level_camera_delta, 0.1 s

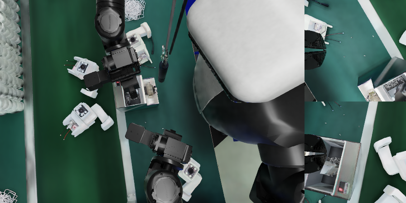R -78 735 152, 4 98 -20, -36 20 91, 2. L 50 709 -28, 0 100 7, 37 -7 93, 2. Camera 894, 0 99 17, 100 0 0

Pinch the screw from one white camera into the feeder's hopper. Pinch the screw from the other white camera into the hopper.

R499504497499500500498 L499499501500500500498
